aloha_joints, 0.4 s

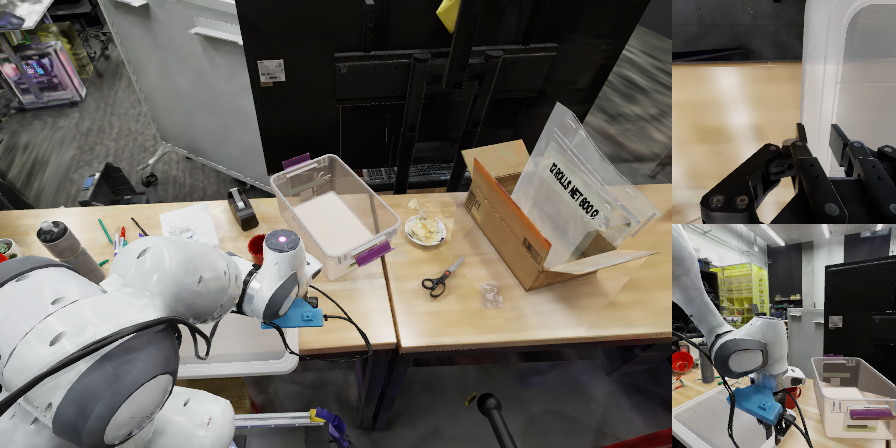R joints -13 -16 -25 -164 -9 152 -28, 294 -203 69, 2 1 -100, 2 100 1, 28. Camera -181 -277 976, 66 -5 -75, -7 -100 1
[-0.220, -0.273, -0.440, -2.863, -0.160, 2.648, -0.494, 0.32]

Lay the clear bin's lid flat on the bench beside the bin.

[-0.161, -0.089, -0.472, -2.854, -0.061, 2.801, -0.582, 0.00]
